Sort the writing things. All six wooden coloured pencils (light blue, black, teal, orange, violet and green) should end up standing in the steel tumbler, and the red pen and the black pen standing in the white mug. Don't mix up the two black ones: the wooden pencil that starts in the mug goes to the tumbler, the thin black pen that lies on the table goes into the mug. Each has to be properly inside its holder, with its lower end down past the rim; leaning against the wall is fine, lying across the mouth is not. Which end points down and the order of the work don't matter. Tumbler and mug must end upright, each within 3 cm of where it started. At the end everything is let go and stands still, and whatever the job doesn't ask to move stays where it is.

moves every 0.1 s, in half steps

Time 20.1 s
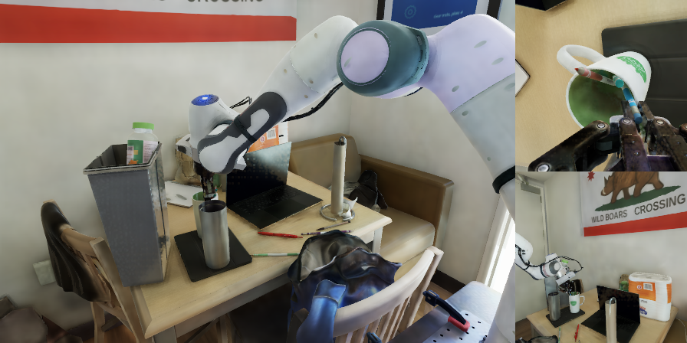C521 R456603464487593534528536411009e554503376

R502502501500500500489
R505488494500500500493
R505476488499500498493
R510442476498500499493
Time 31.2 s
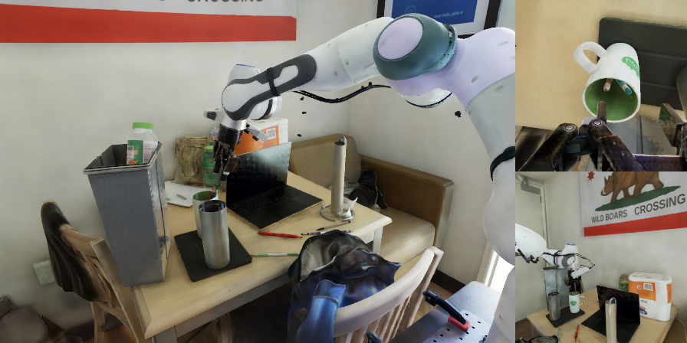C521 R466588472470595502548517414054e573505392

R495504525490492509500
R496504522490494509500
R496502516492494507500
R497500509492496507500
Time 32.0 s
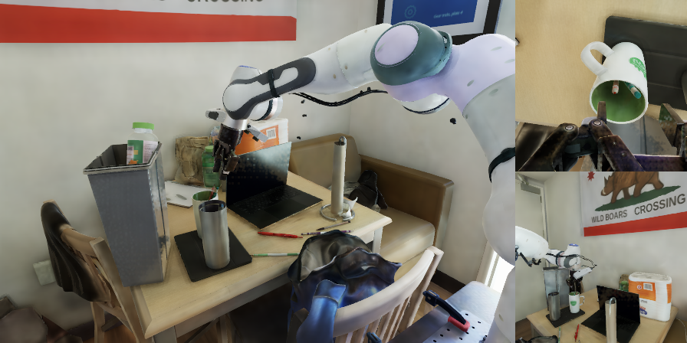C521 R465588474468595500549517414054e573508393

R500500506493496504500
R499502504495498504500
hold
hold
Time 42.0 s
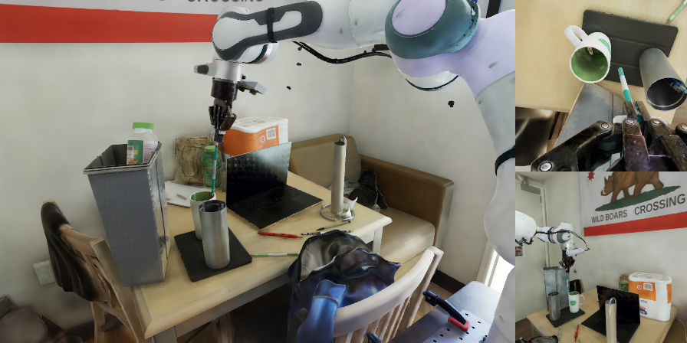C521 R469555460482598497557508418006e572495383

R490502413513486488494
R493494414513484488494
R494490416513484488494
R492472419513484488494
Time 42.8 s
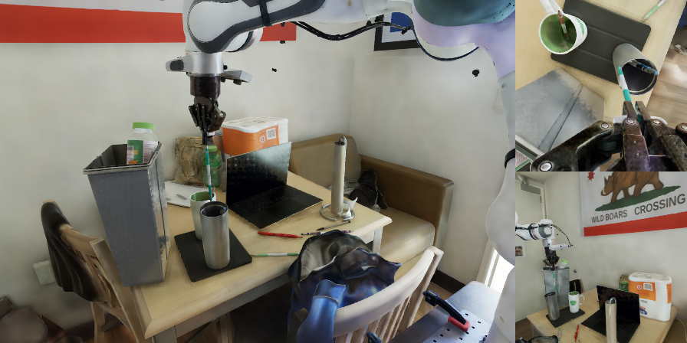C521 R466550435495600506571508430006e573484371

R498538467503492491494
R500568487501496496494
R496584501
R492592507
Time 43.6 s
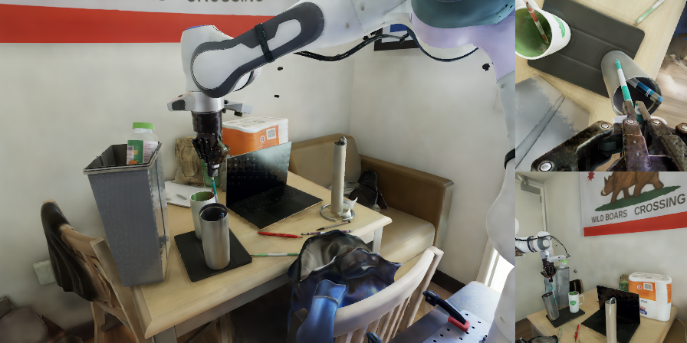C521 R468572432500600506572505431006e573485372

R479586506
R479566506
R476556505
R476546505
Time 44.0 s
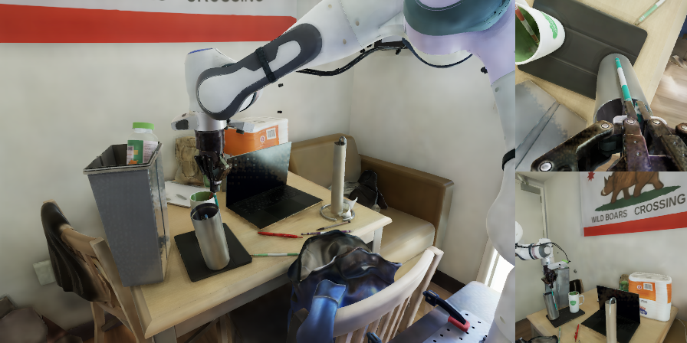C521 R469583432500600506572504431006e572487374

R475542506
R475538506
R475532506e481514506
R472528504e481514506
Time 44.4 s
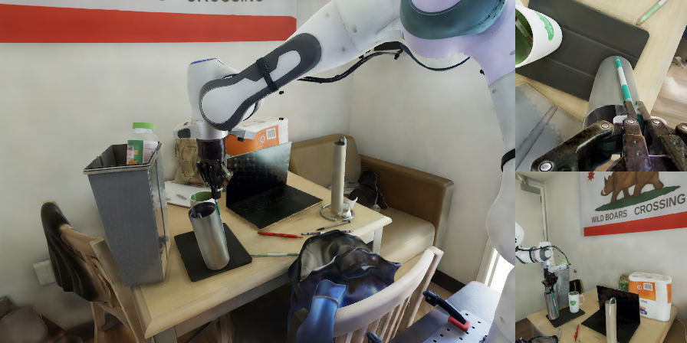C521 R469588432500600506572504431006e572488375

R472524504
R471522500
R471524500
R471522502
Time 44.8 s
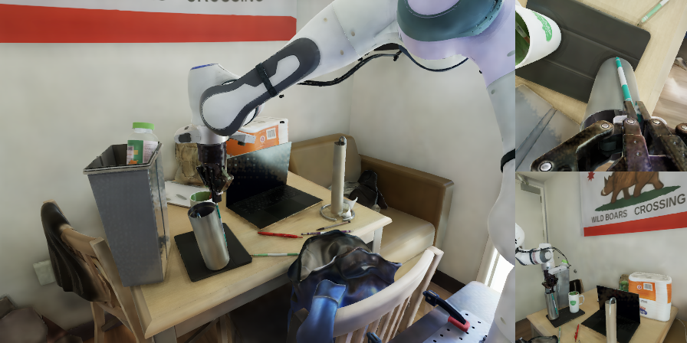C521 R469590432500600506572504431006e571489376

R471518502502498506518
R470514503502498506518
R470510503502498506517
R472508504501500504508
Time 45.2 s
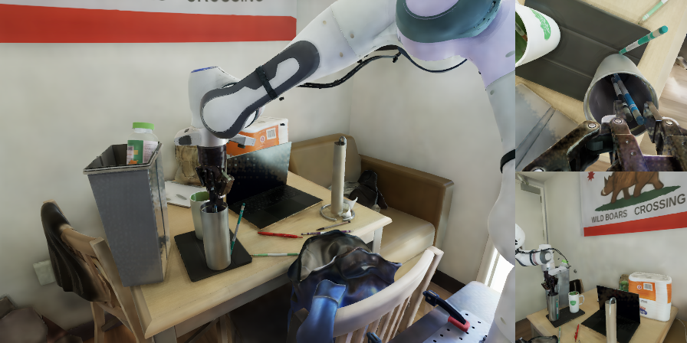C521 R469592432499600506573505431024e571489376

R472506504
R473506506
R475504506
R481502506
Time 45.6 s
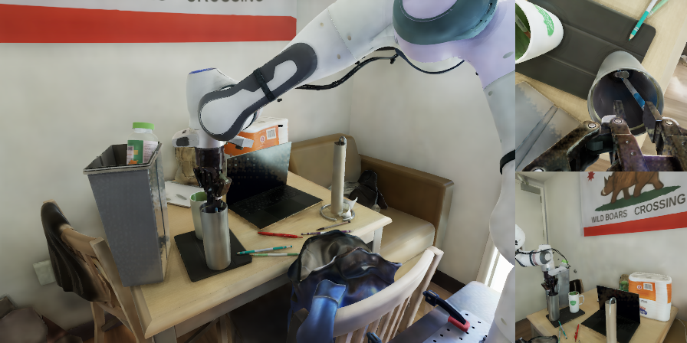C521 R467592432498600507573506431024e570490376

R487502506
R493500506
R499500504
hold
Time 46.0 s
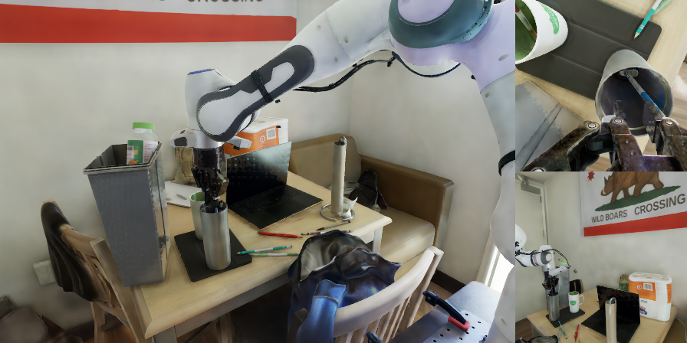C521 R465593433497600507572506431024e569491377

hold
R503498497
R503498497
R503498497
R503498497
R503498497
R503498497
R503498497
R503498497
R503498497
R503498497
R503498497
R503498497
R504498499
R504498499
R504498499
R504472499
R506446498
R521426506499504498500
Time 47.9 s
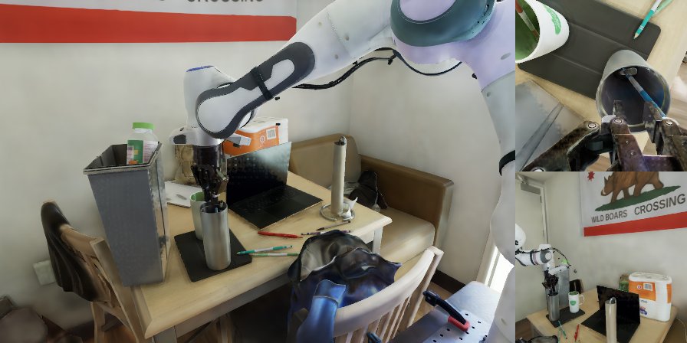C521 R465590433498600508572507431024e570490376

R535416512499508498500
R556452521498514499500
R570494525496516499500
R578534522494520500506
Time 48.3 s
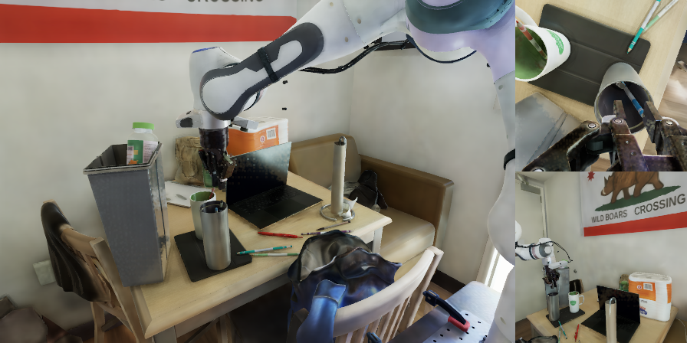C521 R473582437501600509569506428024e573486373

R582558521493522498506
R575564521494524500506
R571562522497524503500
R568558523499524502500
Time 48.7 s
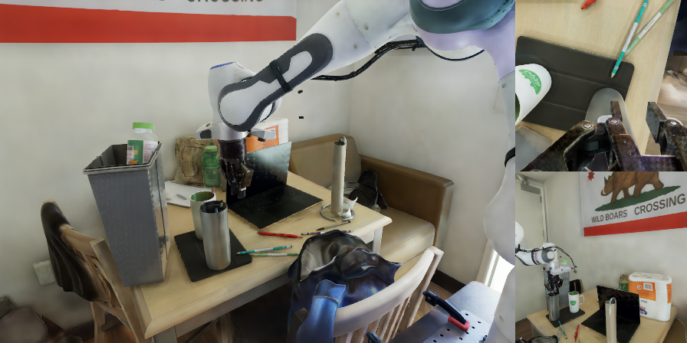C521 R485591440505600506561502421030e577485374

R568556523499524504500
R568554525501524502500
R568554525501524502500
R568556525501524502500
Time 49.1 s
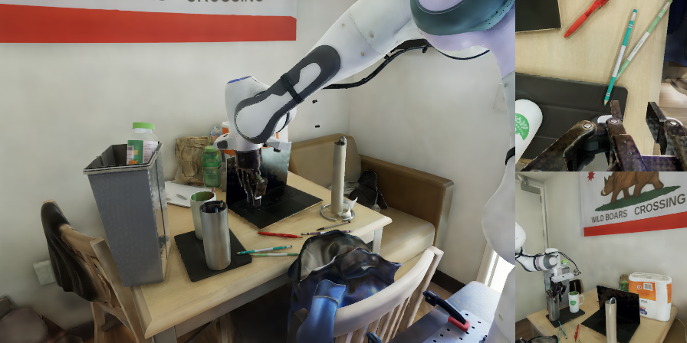C521 R496599444507600505552500414030e579485375

R567556528502524501500
R565560528502522501500
R563562529502522501500
R559568528503520503500
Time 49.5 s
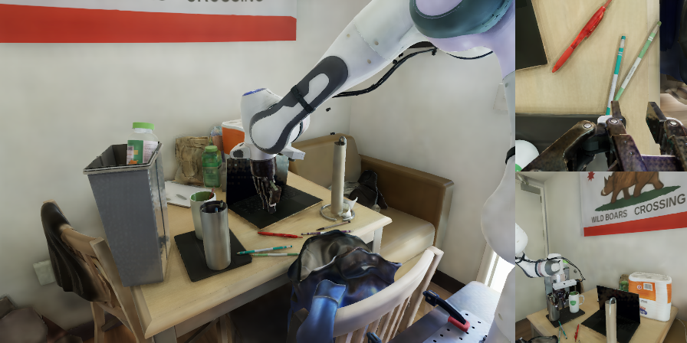C521 R507607448510599504542499409030e581486377

R554574527503520503500
R548584527501518504500
R543590525501516504500
R537596524501514504500
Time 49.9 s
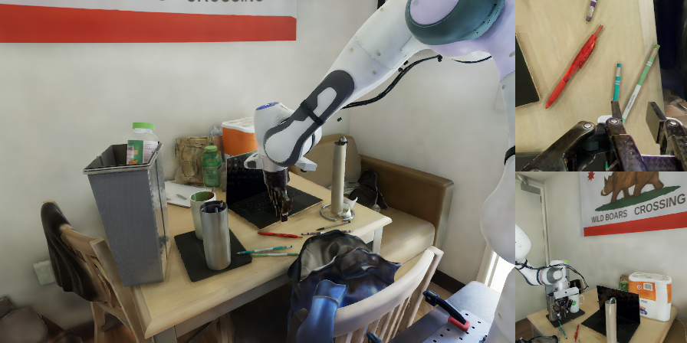C521 R517617451512599504534499406030e582488380

R530594522501514504500
R515574516501510504500
R504568513501508504500
R498560513502506506500
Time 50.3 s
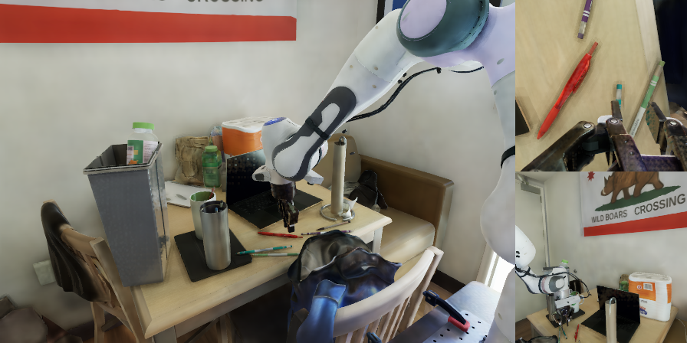C521 R522627452513599503530499405030e582492384

R496558514502504506500
R494554514502504506500
R491544513e484526517
R487540512e482524516
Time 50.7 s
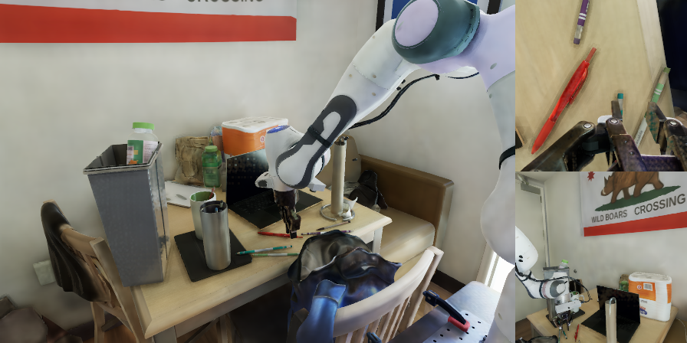C521 R523633453512599502529499404030e582494386

R485536511
R482534510
R484534509
R485536511
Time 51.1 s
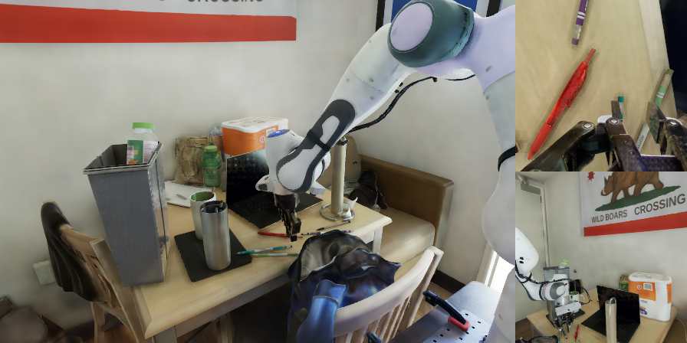C521 R524635453512599502529499404030e581495387

R485536513
R485530513
R483526513
R483520513
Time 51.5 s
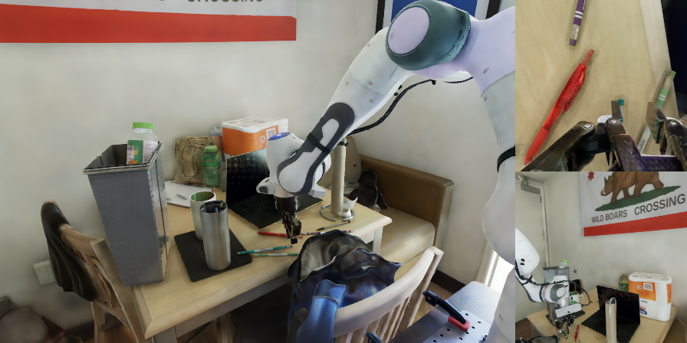C521 R524637453512599502528498404030e580497388

R483518513
R483516513
R483518513
R486516510
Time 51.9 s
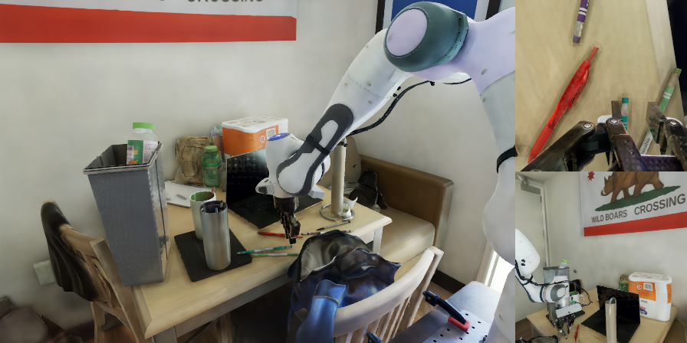C521 R522638453511599503528500404030e580497388

R492514507
R495508506
hold
hold
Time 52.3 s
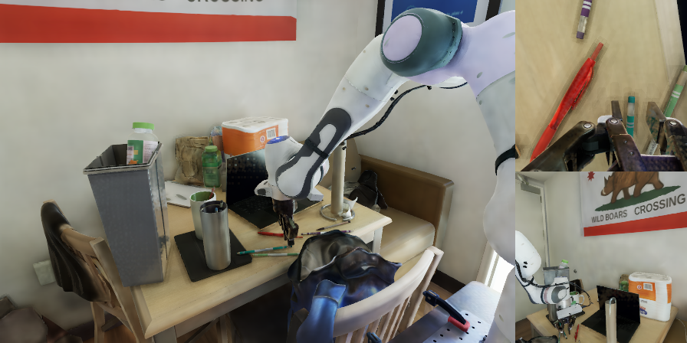C521 R521640454510599503528500404030e579499389

R502494499
R501496498
R503496497
R503496497
R503496497
R503496497
R503496497
R503496497
R503496497
R503496497
R503496497
R503496497
R503498495
R503498495
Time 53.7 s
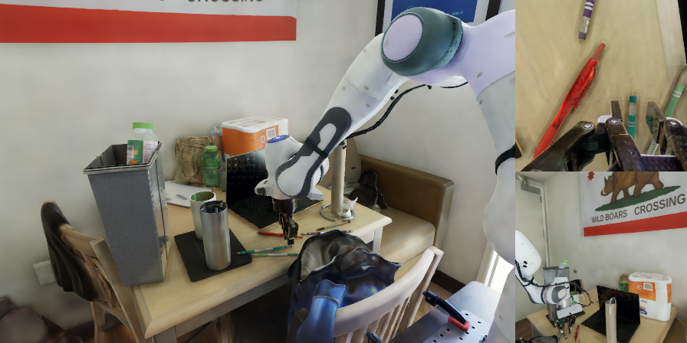C521 R521640455510599503528500404030e579499389

R503500495
hold
hold
hold
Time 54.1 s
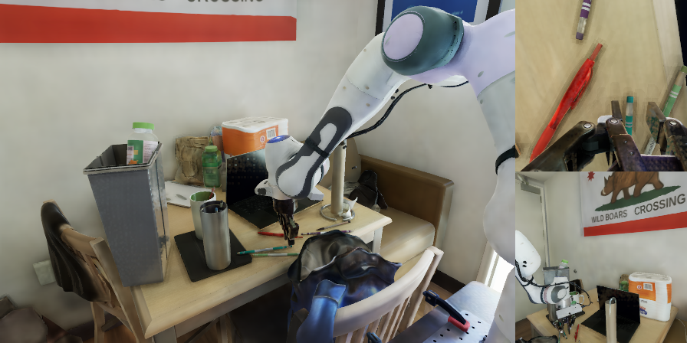C521 R522640454510599503528500404030e579498389

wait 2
R499506504
R497512505
R498514507500498500500
R498520507
R497524509
R497526509
R495528510
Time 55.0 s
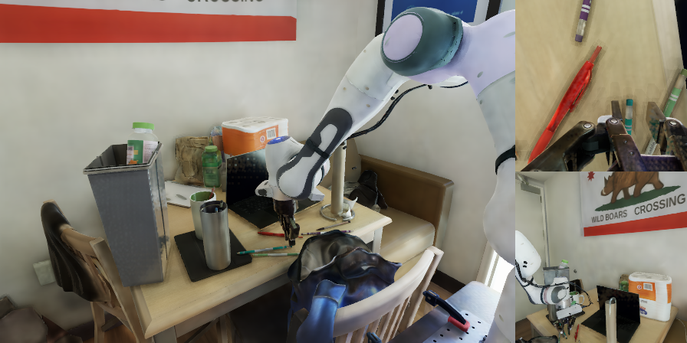C521 R522640454511599503529500404030e579499389

R493530511
R489532512
R487532512
R488534514
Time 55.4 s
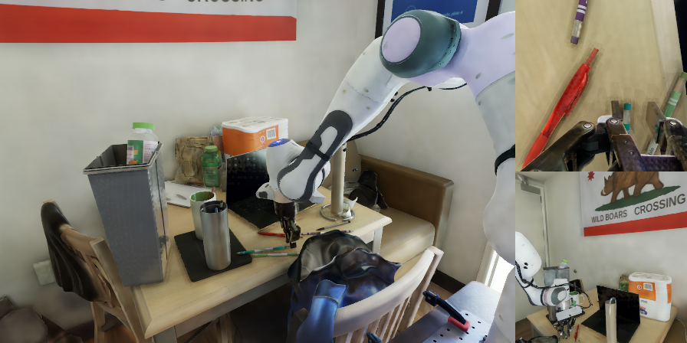C521 R523642453511599503529499404030e579500390

R486534515
R486534517
R484534515
R484534515
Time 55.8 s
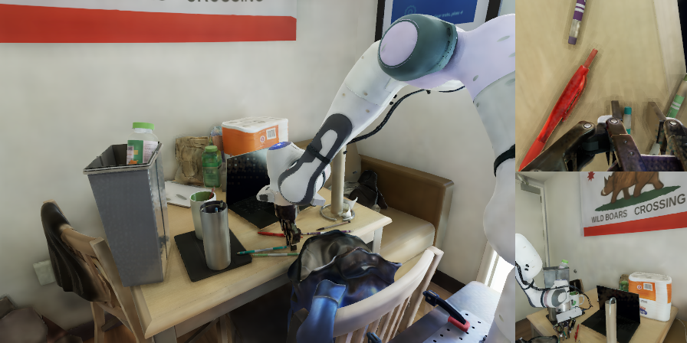C521 R523645453511599502529499404030e579501391

R484534515
R484534515
R486540515
R500500500500500500500
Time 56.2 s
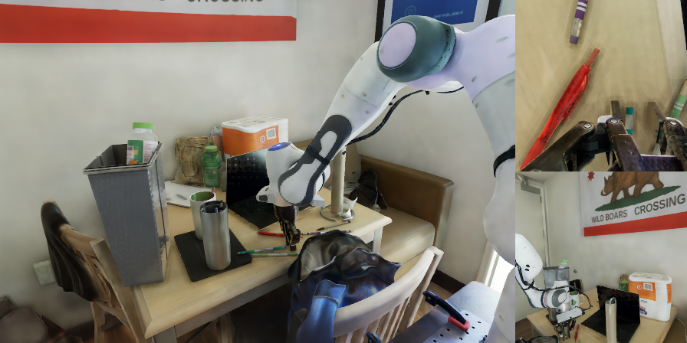C521 R523645454511599503529500404030e579501391

hold
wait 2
R500500500500500500470
R500498500500500500470
R500498500500500500473
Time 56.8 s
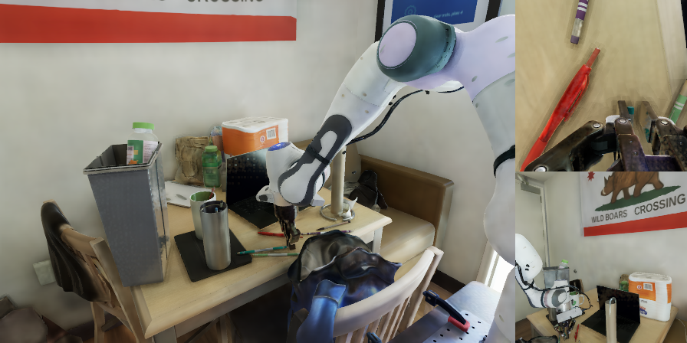C521 R523645454511599503529500404013e579501391

R500500500500500500482
R500486500500500500492
R500472500500500500494
R500440500500500500494
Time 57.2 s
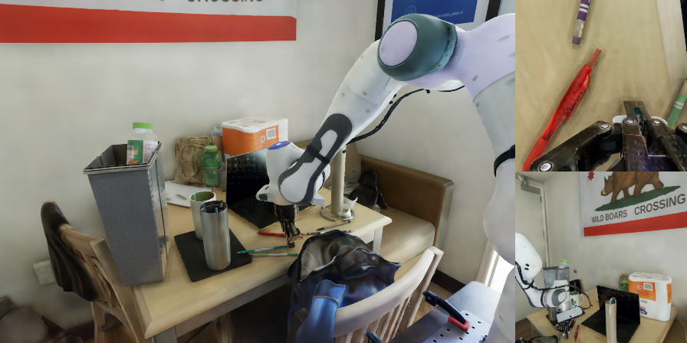C521 R523643454511599504529501404007e579500390

R501414496498500501494
R502386493
R503370491
R507378489
